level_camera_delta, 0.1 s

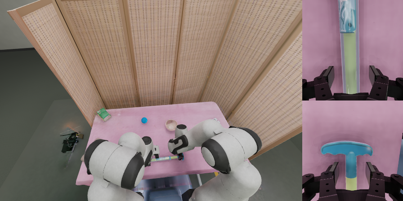R 201 1084 361, 3 96 -29, 9 -29 -95, 41. L -54 1082 331, 0 100 -6, 9 -6 -99, 54. Camera 1115, -2 73 68, 100 3 0

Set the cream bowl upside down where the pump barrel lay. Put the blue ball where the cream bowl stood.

R505442533502505519491 L494442547501500500531
